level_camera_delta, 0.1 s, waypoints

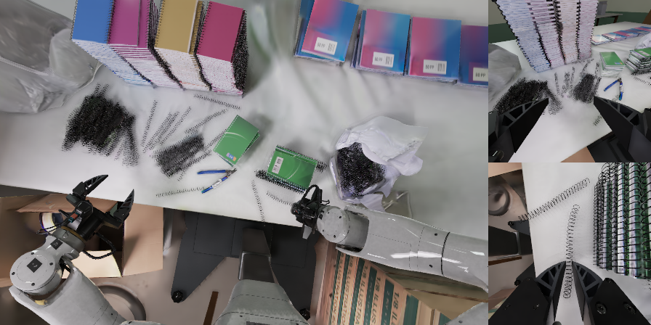R 170 910 -104, -30 95 10, 31 0 95, 11. L -349 770 -30, 38 59 71, 87 4 -49, 90. Camera 931, -1 100 4, 100 1 0

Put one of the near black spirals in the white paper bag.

R518437493500500500489
